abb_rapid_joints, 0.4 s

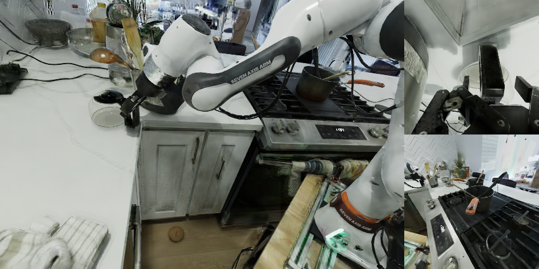R joints 2 25 25 -104 -26 160 19, 701 328 79, 50 22 -84, -40 92 0, 71. Camera 214 620 451, 43 -65 -63, -74 -65 16
MoveAbsJ [1.6,24.7,24.7,-104.2,-26.3,159.8,19.1], vmax, fine, tool0;
g_MoveTo 70.5;

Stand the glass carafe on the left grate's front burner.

MoveAbsJ [2.1,25.7,24.0,-103.7,-27.2,161.9,19.9], vmax, fine, tool0;
g_MoveTo 30.2;
